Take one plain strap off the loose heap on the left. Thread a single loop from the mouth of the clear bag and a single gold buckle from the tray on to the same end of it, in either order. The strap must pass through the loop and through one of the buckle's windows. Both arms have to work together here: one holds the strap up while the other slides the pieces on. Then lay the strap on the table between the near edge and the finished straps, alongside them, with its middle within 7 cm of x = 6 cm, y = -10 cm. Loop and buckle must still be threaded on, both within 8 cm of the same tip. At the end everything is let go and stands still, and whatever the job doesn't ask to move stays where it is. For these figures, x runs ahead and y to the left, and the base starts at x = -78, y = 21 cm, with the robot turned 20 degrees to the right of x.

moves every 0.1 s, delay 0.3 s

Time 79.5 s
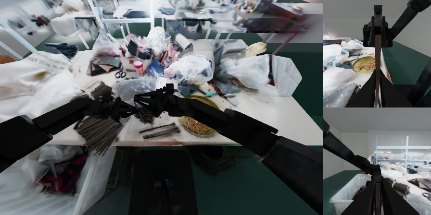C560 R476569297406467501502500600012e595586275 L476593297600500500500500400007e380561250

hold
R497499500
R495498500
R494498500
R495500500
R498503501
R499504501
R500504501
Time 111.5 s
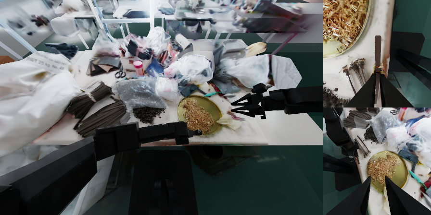C560 R582594302434571524534500594034e648521235 L532649278516599501506500400008e445596273

L502510498
L501511495
L502507494e503497505
L502506494e504496506
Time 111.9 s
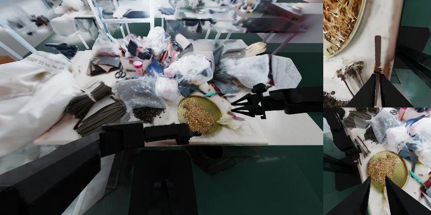C560 R582594302434571524534500594034e648521235 L531656279506600502507501400008e450595276

L501506497
L501507499
L500508497
L501507496
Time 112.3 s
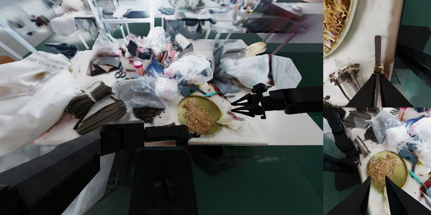C560 R582594302434571524534500594034e648521235 L531659278506600501506501400008e451594277

L501504495
L502503495e503498503
L502503495e503498503
L501503495
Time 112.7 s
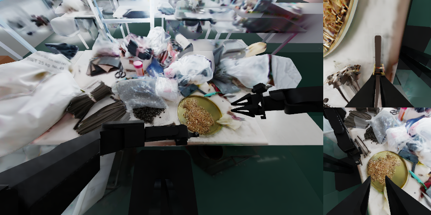C560 R582594302434571524534500594034e648521235 L530661279506600501507501400008e451594278

L501503495
L502503495
L502503495
L501503495
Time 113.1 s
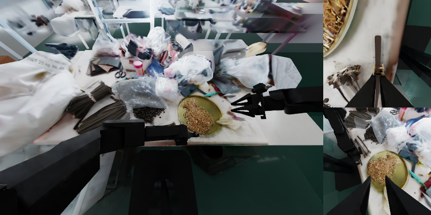C560 R582594302434571524534500594034e648521235 L531661279506600501506501400008e451593279

L502503495
L502502495
L502503495
L501503495
L502503495
L501503495499501500523
L502503495499501500523
L501503495499501500519
L501502493
L502502492
L501502492
L501502492
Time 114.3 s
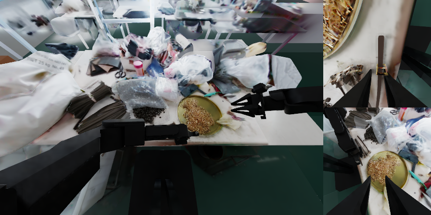C560 R582594302434571524534500594034e648521235 L531661280506600502507502400028e451593279

L502502492
L502502492
L501492492
L501481493
L496468496500501495500
L490458502501500490500
L476453506502499487500
L466452511503497485500e440479508
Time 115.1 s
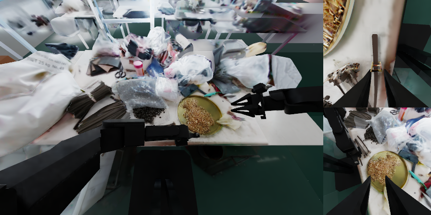C560 R582594302434571524534500594034e648521235 L531658277505600500504500400029e450593279

L467448511503498483500e439475507
L469444512505500484500
L482464506502499490500
L492481507502499495500
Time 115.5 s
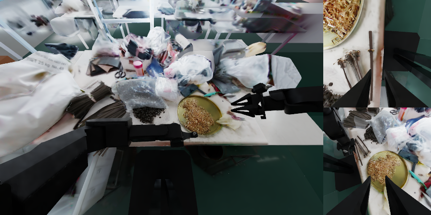C560 R582594302434571524534500594034e648521235 L524643274522598499505498400029e435590279

L499492509502499498500
L499493510
L499493510
L499493511
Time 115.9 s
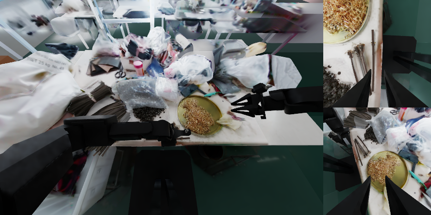C560 R582594302434571524534500594034e648521235 L517634274532595500504498400029e423585279

L500494509
L500496505
L500498502
hold
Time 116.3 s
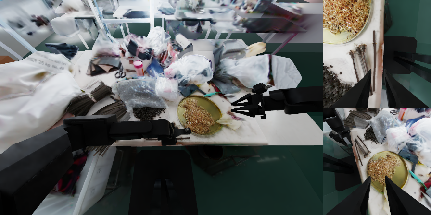C560 R582594302434571524534500594034e648521235 L517633276533595501505499400029e422584279

hold
hold
hold
hold
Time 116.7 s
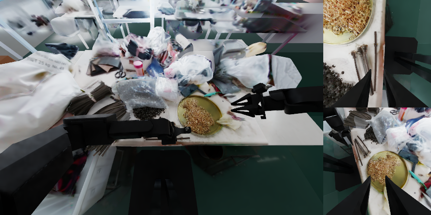C560 R582594302434571524534500594034e648521235 L517632276533594502505500400029e422584279

hold
hold
hold
hold
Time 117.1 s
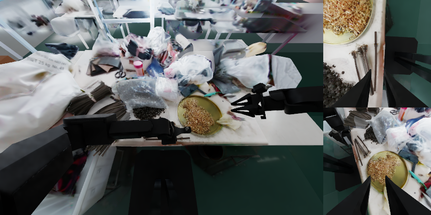C560 R582594302434571524534500594034e648521235 L517632277533594502505500400029e422584279

hold
hold
hold
hold
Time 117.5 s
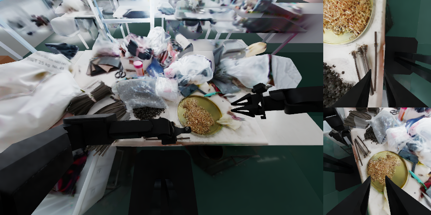C560 R582594302434571524534500594034e648521235 L517632277533594502505500400029e422584279

done
